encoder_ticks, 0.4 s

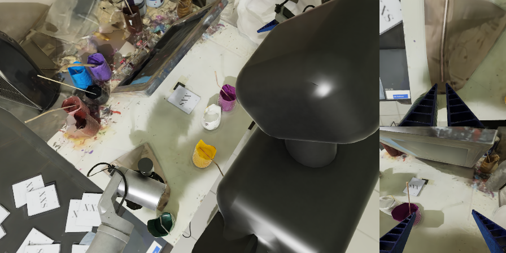R joints 54 -46 -44 -125 -111 47 -146, 244 -421 240, 77 30 -57, 37 -93 -1, 103. L joints -49 69 -67 -128 53 75 12, 276 209 86, 16 0 -99, 3 -100 1, 17. Camera 101 195 958, 20 -29 -94, -82 -58 0
2658,1529,1546,624,780,2577,391,103,1487,2833,1284,586,2652,2899,2179,17

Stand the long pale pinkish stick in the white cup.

2658,1529,1546,624,780,2577,391,103,1516,2796,1277,632,2607,2887,2189,18
